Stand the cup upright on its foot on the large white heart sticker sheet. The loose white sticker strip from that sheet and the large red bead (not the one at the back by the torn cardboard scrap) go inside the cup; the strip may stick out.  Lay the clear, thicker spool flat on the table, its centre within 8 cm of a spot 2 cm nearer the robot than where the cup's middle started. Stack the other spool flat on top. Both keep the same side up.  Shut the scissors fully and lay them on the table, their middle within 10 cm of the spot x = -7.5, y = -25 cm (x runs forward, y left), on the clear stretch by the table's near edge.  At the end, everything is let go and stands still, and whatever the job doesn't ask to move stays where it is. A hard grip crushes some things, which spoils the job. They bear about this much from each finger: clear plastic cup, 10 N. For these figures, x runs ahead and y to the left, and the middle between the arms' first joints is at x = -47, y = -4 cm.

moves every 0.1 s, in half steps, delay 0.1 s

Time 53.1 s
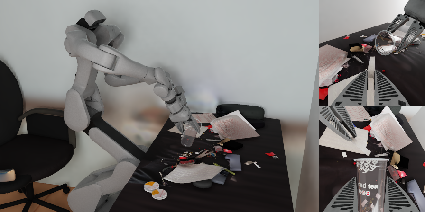C520 R545693679546583532586468461078e444590606 L544697718544555429414502448017e430649813

R517496494500472475500 L472490504501490504500
R516502492500472477500 L471488497501492504500
R514504493500470477500e468534492 L475486496501494502500
R514506491500470475500e473538497 L475484496
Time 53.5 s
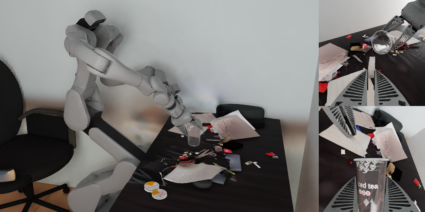C520 R549692679552574543585451480078e438592603 L540694718547556432418501443017e423649811

R509512490502472476500 L476484493500496500500
R512510492502470476500 L478482493
R513508493500470475500 L478480493501496502500
R514506497500470475500 L478480493
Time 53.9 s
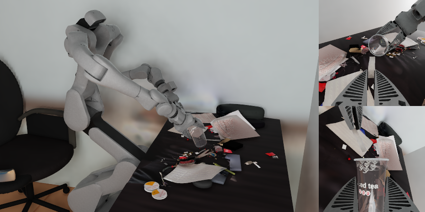C520 R552692677554564555577437497078e435599603 L535689716549555433419501442017e420648810

R516504498501470474500 L478480493501496502500
R512506498500472477500 L479482495
R506510500500476481500 L479482495500496500500
R505506502500484487500 L485484488
